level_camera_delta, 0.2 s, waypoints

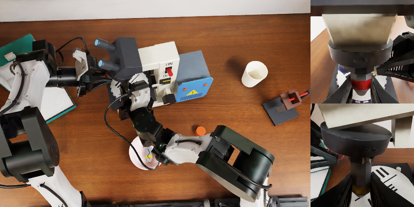R -83 722 339, -43 9 90, 89 23 40, 24. L -138 698 364, 91 36 20, 22 0 -98, 25. Camera 888, 1 93 37, 100 -1 0

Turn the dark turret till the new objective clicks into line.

R501501500501482506490 L500500500500500500490
